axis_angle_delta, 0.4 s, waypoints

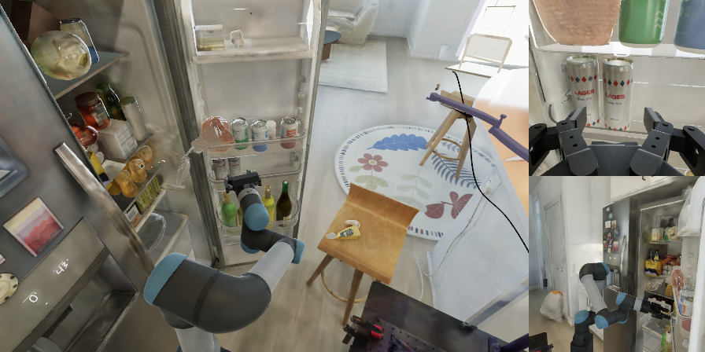R 614 -186 1012, 98 -6 -21, -6 -100 0, 66. Camera -199 1 1797, 68 -25 -69, -34 -94 0

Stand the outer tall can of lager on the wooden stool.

position: 7.7 -1.4 -1.0; rotation: 0.01 0.07 1.00 12.5; gripper: 6.6
